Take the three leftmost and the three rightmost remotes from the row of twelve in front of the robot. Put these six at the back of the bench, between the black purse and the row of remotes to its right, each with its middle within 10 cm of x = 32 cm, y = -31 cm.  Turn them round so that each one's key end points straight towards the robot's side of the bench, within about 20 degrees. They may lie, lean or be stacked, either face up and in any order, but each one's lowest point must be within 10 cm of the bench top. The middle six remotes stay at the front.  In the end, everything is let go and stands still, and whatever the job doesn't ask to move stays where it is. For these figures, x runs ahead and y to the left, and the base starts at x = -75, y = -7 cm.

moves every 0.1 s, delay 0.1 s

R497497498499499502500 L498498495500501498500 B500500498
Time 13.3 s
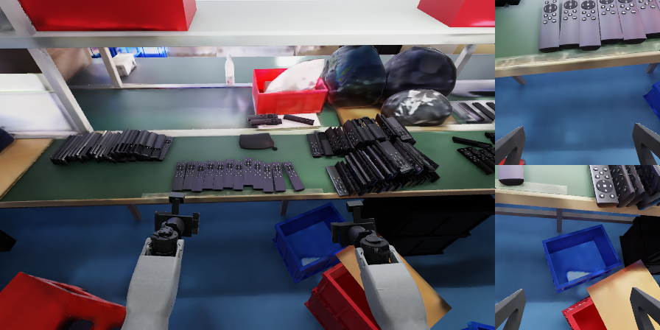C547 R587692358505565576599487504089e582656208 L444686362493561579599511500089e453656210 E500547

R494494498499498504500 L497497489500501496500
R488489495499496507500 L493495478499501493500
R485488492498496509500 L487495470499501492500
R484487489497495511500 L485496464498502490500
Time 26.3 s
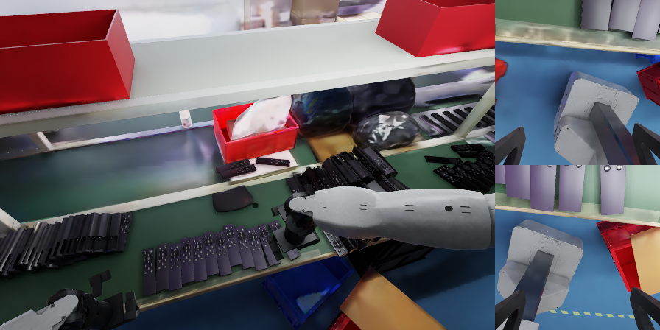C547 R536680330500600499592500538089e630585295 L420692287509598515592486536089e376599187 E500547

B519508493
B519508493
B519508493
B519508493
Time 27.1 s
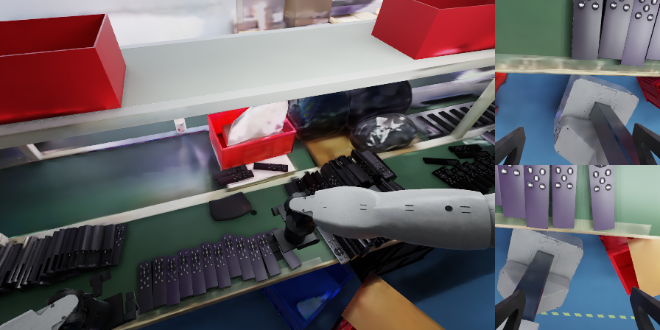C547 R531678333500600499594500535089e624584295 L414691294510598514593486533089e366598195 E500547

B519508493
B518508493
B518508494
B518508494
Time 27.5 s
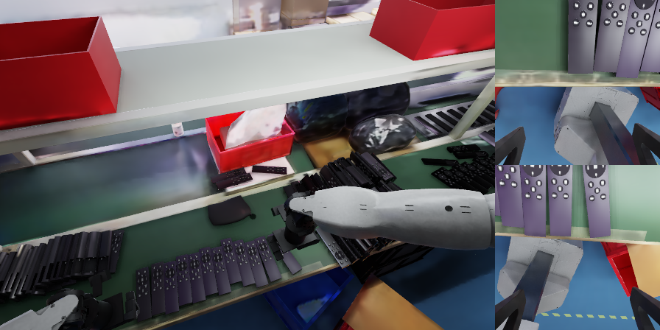C547 R533675328500600499593500537089e626580291 L416687287510598514593486535089e370595188 E500547

B519508493
B519508493
B519508493
B519508493
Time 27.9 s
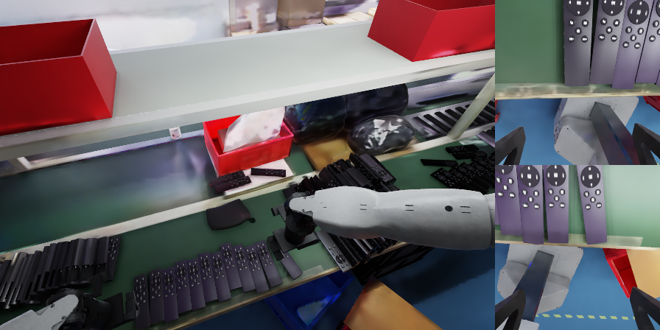C547 R530679331500600499593500537089e623584294 L413691290509598515593486535089e367598190 E500547

B519508493
B519507494
B519507494
B519508493
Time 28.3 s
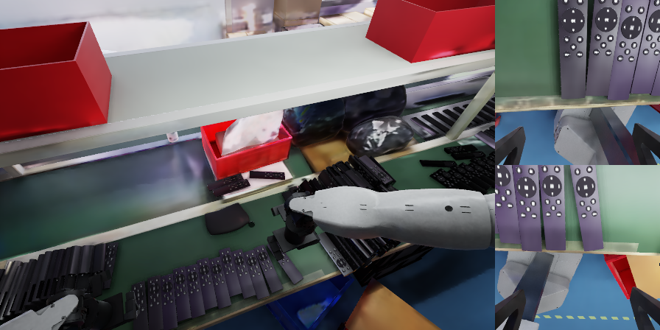C546 R533679331500600499593500537089e626584294 L416691290510598514593486534089e370598191 E500547

B519508493
B519508493
B518508493
B518508494
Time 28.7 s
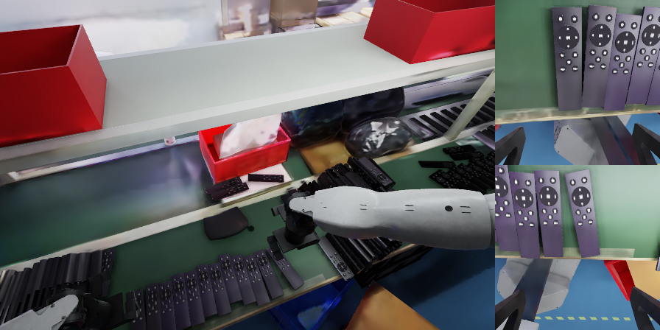C547 R534680331500600499593500537089e627585294 L417692290509598515593486535089e371599190 E500547

B518508494
B519508493
B519508493
B514506495
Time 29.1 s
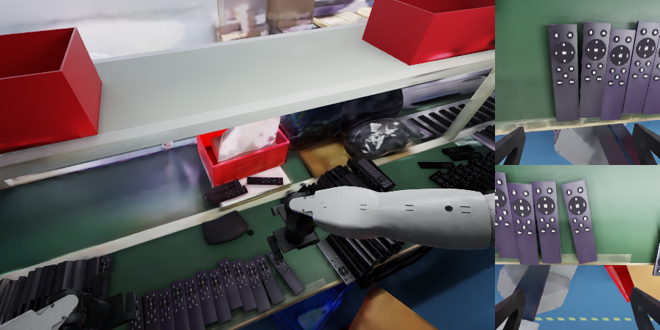C547 R534679331500600499593500537089e627584294 L417691289509598515593486535089e372598189 E500547

B509504497
B505503499
hold
hold
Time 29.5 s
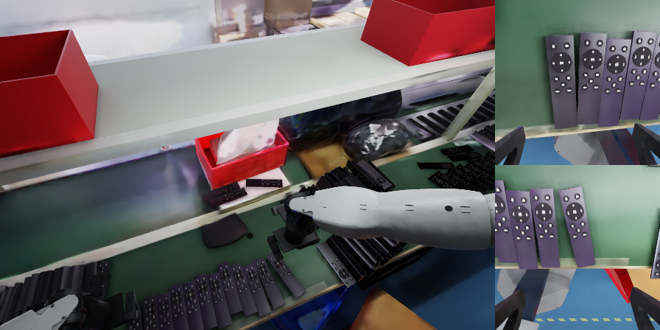C547 R533679329500600499593500538089e626585293 L417691287509598515592486536089e371598187 E500547

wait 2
R500503500 L501500499
R500507500500499501500 L501502497
R499515501e499520491 L501505495501500501500e491485509
R498520501500498500500e496526489 L503507494e490483510
R499530498499498500500 L500508491500500503494
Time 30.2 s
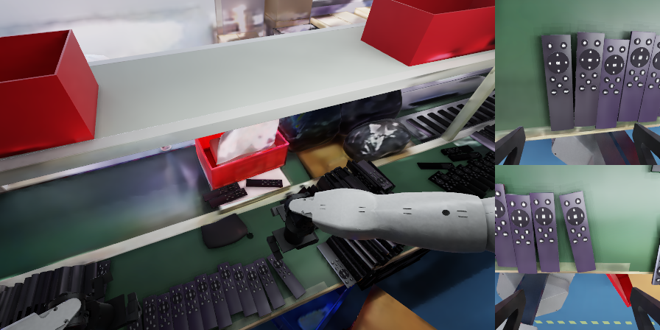C547 R532682331499600501592501539089e625588291 L419694284510598514592486535089e371597187 E500547

R499535496499497500500 L498506496502499503494
R498530498499497501493 L502509493502499502481
R497525501500497501493e492522490 L504511490502499502484e499497499
R498521502500497501488e493522489 L504512488502499502471e499496500
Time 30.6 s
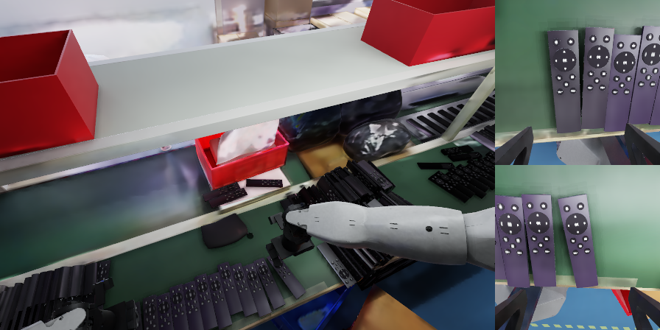C547 R532694331498600500590502543082e623596289 L418697283505598518592488536067e370596188 E500547

R498523498499497501493 L503511489501499502480
R499522495498497500488 L500509494502499502469
R498517499499497500492 L502510493502499502480
R497513501500497501489 L503511491501499502474
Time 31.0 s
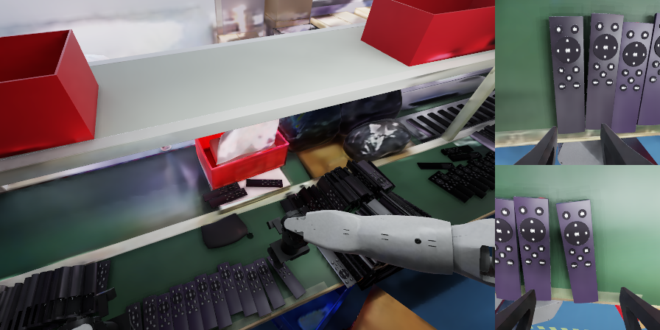C547 R532702331497600499589503545069e621602286 L419701280502598520593491536030e370596186 E500547

R498512501500497501495e495510495 L504510492501499501486e502501498
R500512499500497500495e496510494 L502509495502499502489e501500499
R500513496499497501500 L500508496502499502500
R498510497500496501500 L499505499503499502500
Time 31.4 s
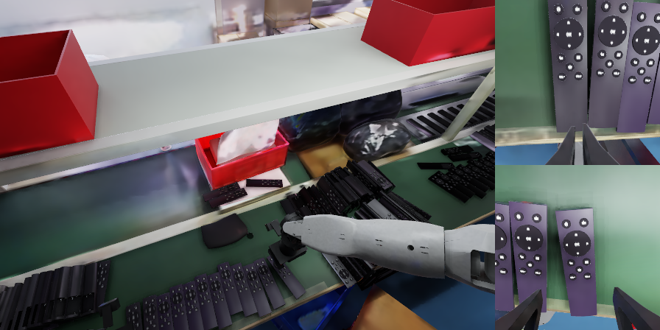C547 R531707332495600499587504550059e619605285 L420707275500598521593493537002e371598185 E500547

R499507500500497500500 L499505499502499502500
R499503500 L501503498
R499503500500498501500 L502504497501499501500
R499505499500497501500e499506495 L500503499502499502500
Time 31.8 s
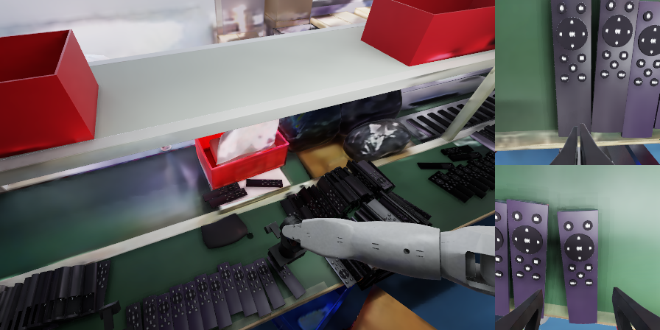C547 R531709333494600500585505552059e618606285 L420708275498597524593493537002e372599184 E500547

R501506499500497500500e498507494 L499504499
R500507497 L500505498501499502500
R499505498500498501500 L500504500
R498504500 L501503500e500500502
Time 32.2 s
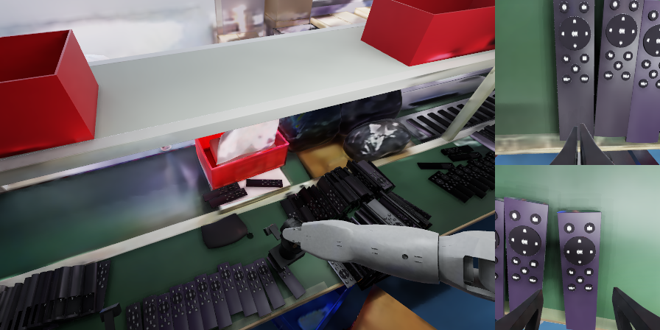C547 R531712333494600500583505555059e618608284 L420710274495597525593495537002e373600183 E500547

R500502499 Le499498503
L498499502
L498498502
L498498502
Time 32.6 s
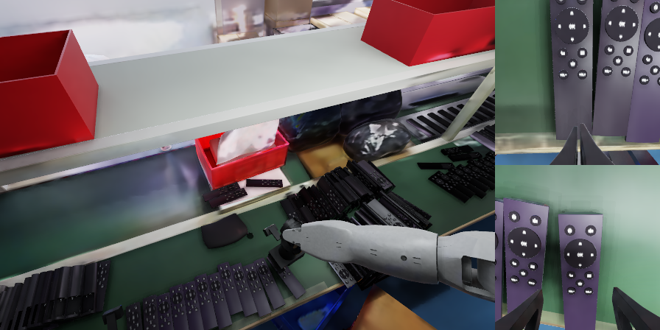C547 R531713333494600500583505555059e617608284 L421711273495597525592495538002e374601183 E500547

L499498501
L499498501
hold
hold
R499498500
R499498500
R499498500
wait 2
L501499497
L502499494
L505500488
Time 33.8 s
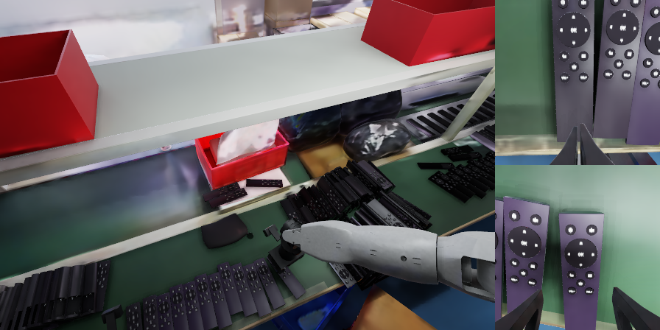C547 R531713332494600500583505556059e617608284 L421711274495597526592495539002e374601183 E500547

L507501482
L509503478
L510504476
L510506477
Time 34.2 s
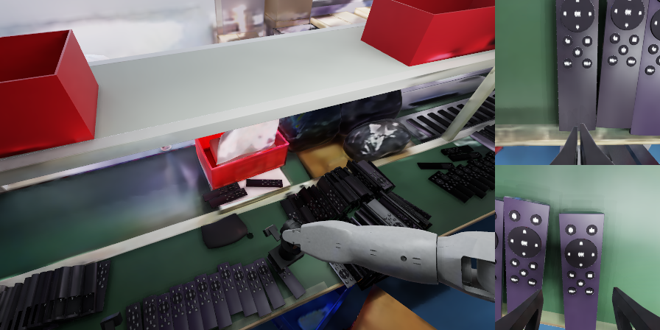C547 R531713332494600500583505556059e617608284 L422712268494596526592496539002e374599181 E500547

L510508478
L508509483
L507511487
L506512490e503503499
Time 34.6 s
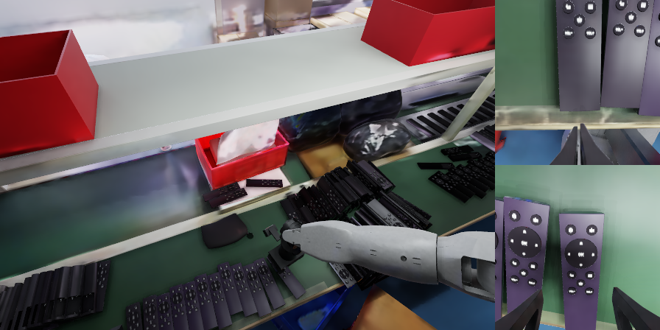C547 R531713332494600500583505556059e617608284 L424715262494596526592495538002e374599179 E500547

L504512492e503503501
L503509498
L501507502
L502507501
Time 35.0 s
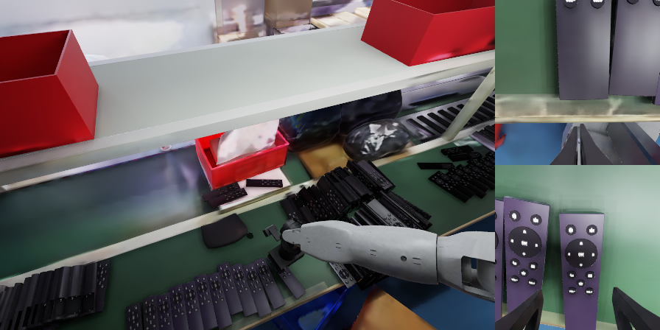C547 R531713332494600500583505556059e617608284 L425720260494597525592496538002e376601178 E500547

L503508499
L503505498
L503503501
L502502502
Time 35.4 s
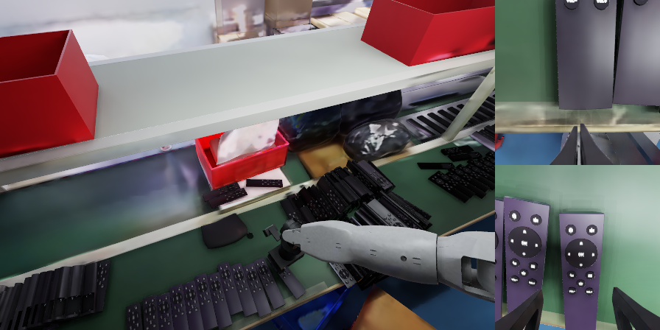C547 R531713332494600500583505556059e617608284 L425723260494597525592496538002e377603178 E500547

L501502503
L501501503
L501501503
L502500503
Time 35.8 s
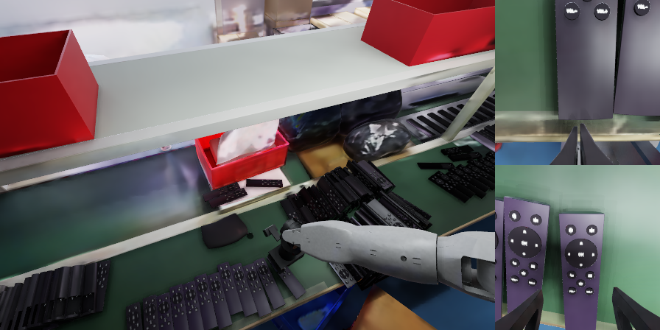C547 R531713332494600500583505556059e617608284 L424723262494596526592496538002e377604179 E500547

L503499500
L503499499
L502499499
L502499498
L502499499
L502499499
L502499499
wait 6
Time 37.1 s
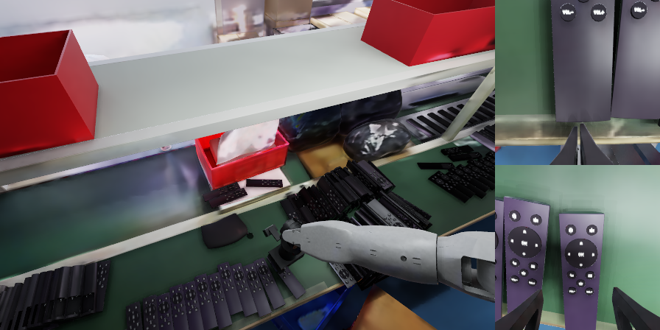C547 R531713332494600500583505556059e617608284 L424724262494597525592495538002e378605179 E500547

L500500501
L498501503
L496500508
L494499511
L492498518
L491498521
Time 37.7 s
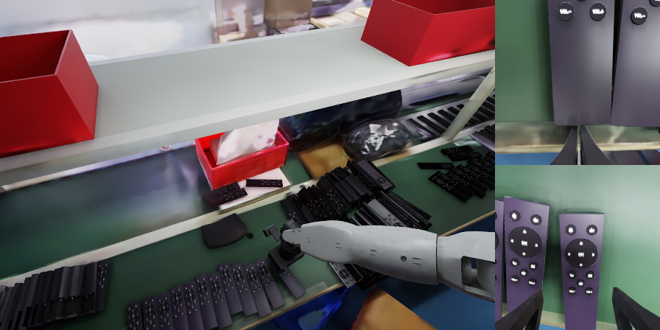C547 R531713332494600500583505556059e617608284 L424725264495597524593495538002e378606180 E500547

L489498524
L489497525
L490497522
L491497520
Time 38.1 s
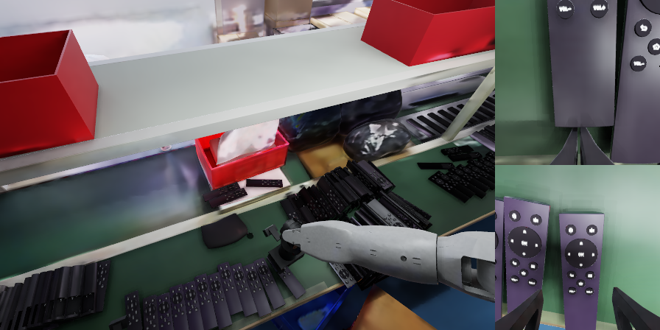C547 R531713332494600500583505556059e617608284 L420725272495597525593495537002e378608183 E500547

L495491510
L497484503
L498482500
L498483498e494489496
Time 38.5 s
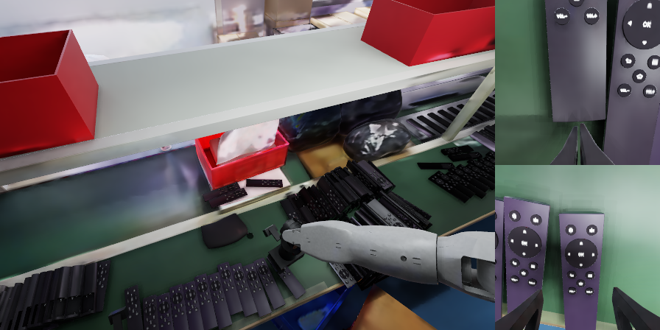C547 R531713332494600500583505556059e617608284 L421721275496597526592494538002e378607185 E500547

L494480505e494489499
L493476509
L490477519498500500510
L485479529497500500510
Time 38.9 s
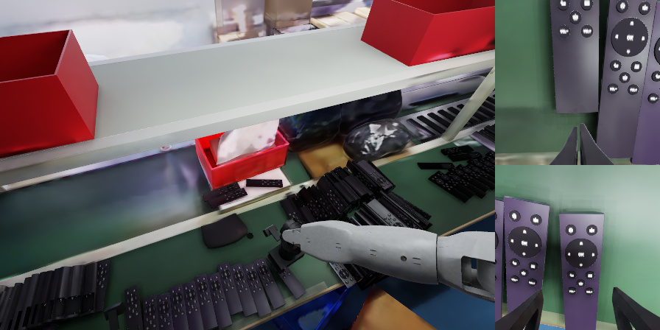C547 R531713332494600500583505556059e617608284 L419714278496597524592494538006e375605186 E500547

L489486523498500501506
L487489525499500501520
L487493525496500500520
L486497525495500500531
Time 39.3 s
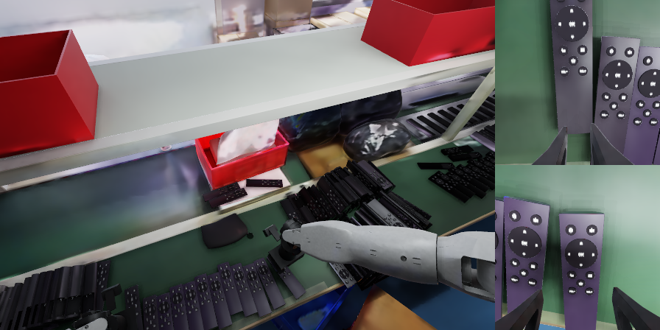C547 R531713332494600500583505556059e617608284 L415711286497598518592496538029e375606191 E500547

L486495531496500500521
L490496527496499499520
L491498523496499499511e500503524
L492499519495500500506e498499525
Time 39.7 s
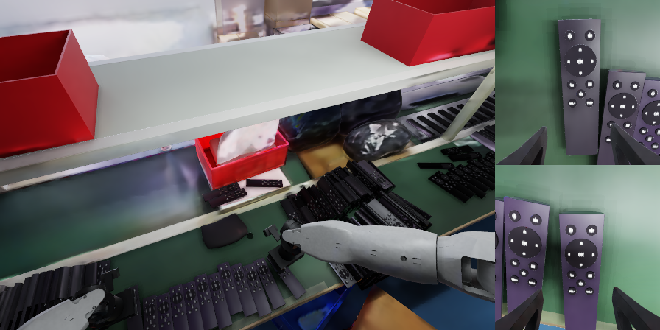C547 R531713332494600500583505556059e617608284 L411710296498599513592497539057e376609199 E500547

L490498518495500500500
L487494522496499501500
L489496520496499500500e496495525
L495499514496500499500e494491525
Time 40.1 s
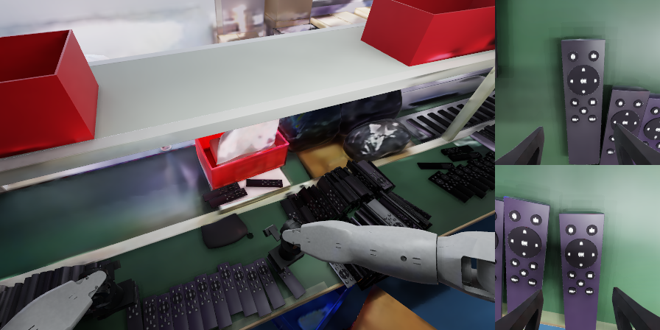C547 R531713332494600500583505556059e617608284 L408711301498600505592500539058e376610206 E500547

L494498513497500499500
L487494517
L489495515499499501500e495490518
L495498506e492486517
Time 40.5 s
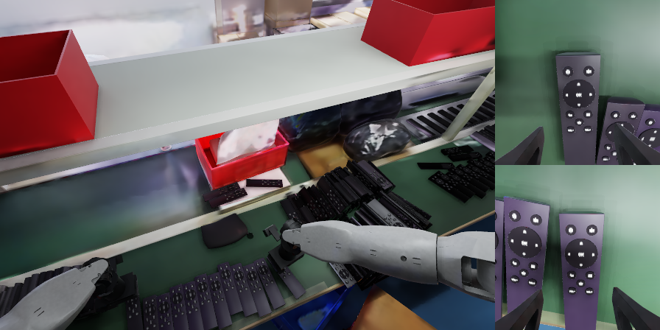C547 R531713332494600500583505556059e617608284 L407712305501600500592499539058e375609213 E500547

L494496507
L489493513502499502500
L491496511
L495498507e495490511
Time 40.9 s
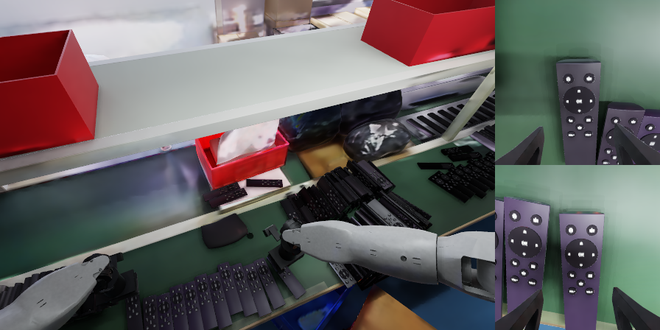C547 R531713332494600500583505556059e617608284 L406712306500600500592500539058e374607217 E500547

L496499506e494488512
L495496508
L491492512
L493495506
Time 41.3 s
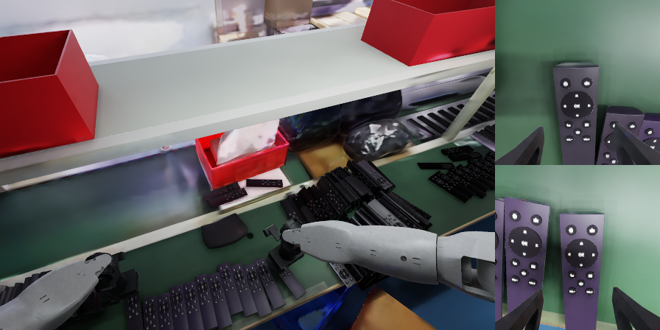C547 R531713332494600500583505556059e617608284 L406713308500600499592500539058e373606220 E500547

L496497502
L497498501
L496498501
L496498501
L498498500
